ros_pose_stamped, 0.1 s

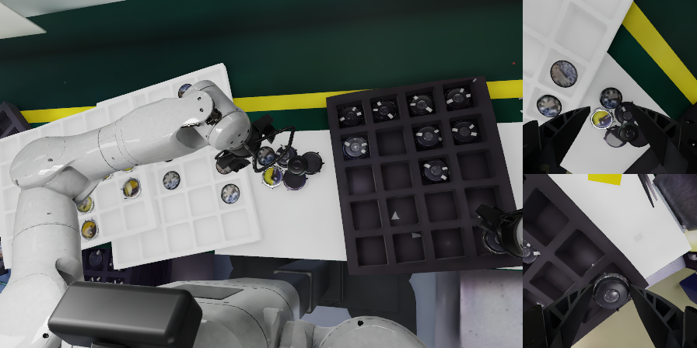R 148 -441 79, 0 0 -100, -60 -80 0, 53. L 327 40 68, 0 0 -100, 71 -71 0, 75. Camera 143 -197 865, 15 27 -95, 4 -96 -27
right_pose: {position: {x: 0.1477, y: -0.4413, z: 0.0790}, orientation: {x: -0.949, y: 0.315, z: 0.001, w: 0.002}}
right_gripper: {position: 0.0532}
left_pose: {position: {x: 0.3270, y: 0.0404, z: 0.0684}, orientation: {x: 0.924, y: 0.381, z: -0.002, w: 0.001}}
left_gripper: {position: 0.0749}

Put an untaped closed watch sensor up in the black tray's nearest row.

right_pose: {position: {x: 0.1452, y: -0.4415, z: 0.0717}, orientation: {x: -0.949, y: 0.317, z: 0.002, w: 0.001}}
right_gripper: {position: 0.0355}
left_pose: {position: {x: 0.3270, y: 0.0404, z: 0.0684}, orientation: {x: 0.924, y: 0.382, z: -0.002, w: 0.002}}
left_gripper: {position: 0.0761}
